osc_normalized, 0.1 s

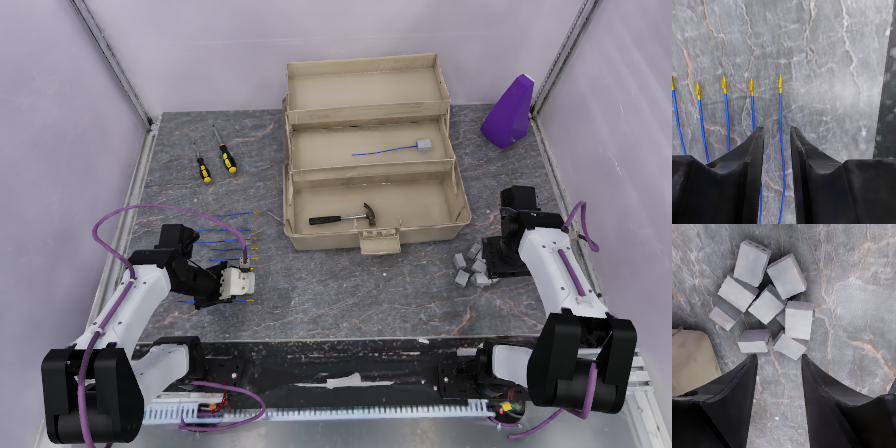R 230 -326 90, 18 -24 -95, -98 -5 -18, 36. L 164 241 56, 13 -57 -81, -99 -4 -13, 18. Camera -166 -18 943, 50 3 -86, 2 -100 -2

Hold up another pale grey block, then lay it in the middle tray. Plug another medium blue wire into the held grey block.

[-0.002, -0.001, -0.003, 0.002, 0.003, 0.004, 0.19, 0.000, 0.000, 0.000, 0.000, 0.000, 0.000, 0.62]
